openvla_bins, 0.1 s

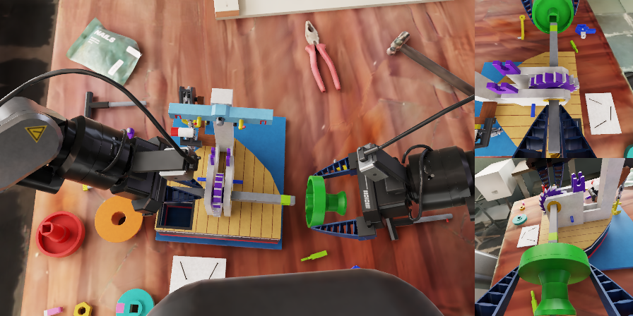R 139 76 660, -87 23 44, 5 -84 55, 90. L -74 57 656, 71 32 63, -8 93 -37, 14. Camera 775, 0 -37 -93

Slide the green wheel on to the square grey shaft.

127 128 128 127 128 128 188 128 128 128 128 128 128 0
